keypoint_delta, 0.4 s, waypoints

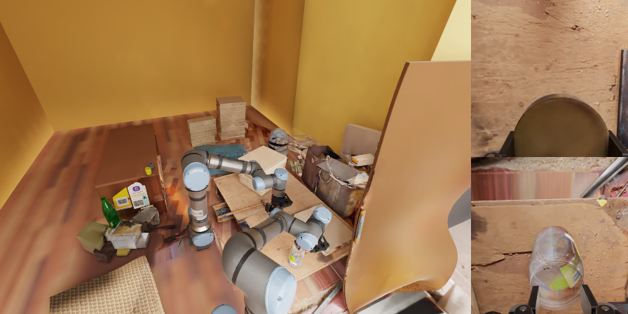R 351 1027 727, -9 98 19, -92 0 -40, 43. L 249 1036 967, 0 100 0, -92 0 -40, 81. Camera 1210, 0 54 84, 100 0 0

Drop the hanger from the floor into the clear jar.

R530509384514494515494498521 L517500458539500517464500485
